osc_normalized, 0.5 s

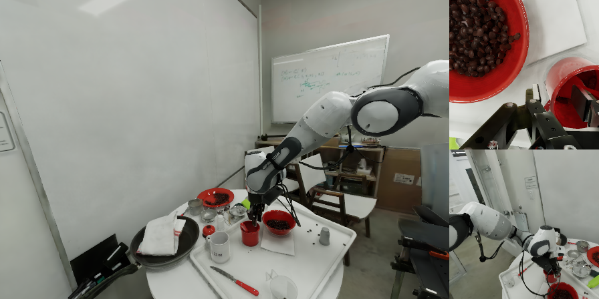R 697 -123 92, -2 1 -100, 14 99 0, 36. Camera 392 565 649, 54 -80 -25, -84 -55 -6

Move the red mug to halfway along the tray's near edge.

[0.001, -0.001, -0.039, 0.000, 0.000, 0.000, 0.13]
